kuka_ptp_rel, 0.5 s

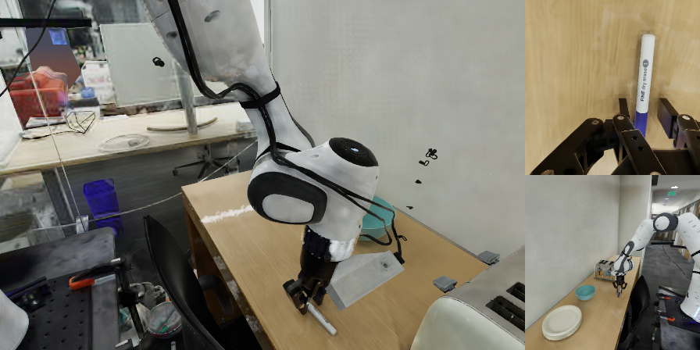R joints -9 38 -4 -120 23 152 -131, 531 -117 17, -2 15 -99, -99 -10 1, 36. Camera 266 -456 514, 39 80 -46, 90 -44 -1

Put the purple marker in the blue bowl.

PTP_REL {A1 -0.10, A2 -0.02, A3 0.08, A4 -0.02, A5 -0.17, A6 -0.01, A7 0.06}
GRIP(35.8)
